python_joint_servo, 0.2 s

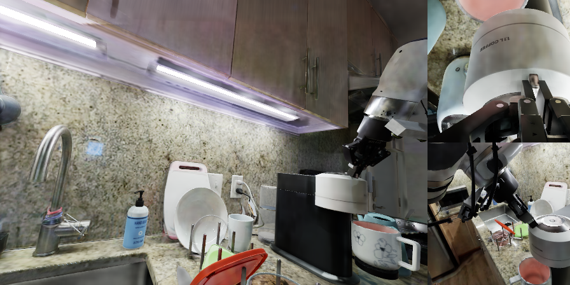R joints -4 -10 -16 -143 -39 159 52, 524 -199 316, 38 -33 -86, 66 75 0, 9. Camera 491 465 287, 67 -73 14, -74 -66 10
arm.servo_j([-0.078, -0.183, -0.280, -2.496, -0.679, 2.768, 0.915])
arm.gripper.move(0.009)

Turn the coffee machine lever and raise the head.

arm.servo_j([0.054, -0.225, -0.490, -2.562, -0.401, 2.888, 0.305])
arm.gripper.move(0.000)
